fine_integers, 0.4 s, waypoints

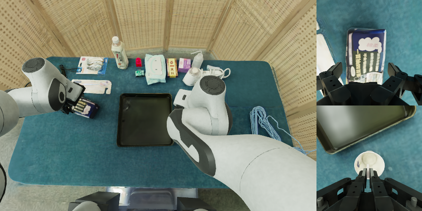R 443 -175 141, 0 0 -100, 94 -34 0, 6. L 503 370 89, -1 0 -100, -96 28 1, 85. Camera 217 -39 882, 35 1 -94, 6 -100 1
44325,-17514,14071,-25686,-17992,3,570,50314,37044,8897,18809,-25086,-63,8498

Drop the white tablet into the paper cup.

44566,-17426,8668,-25704,-18006,3,8,50396,36927,3879,18857,-25137,-6,8500
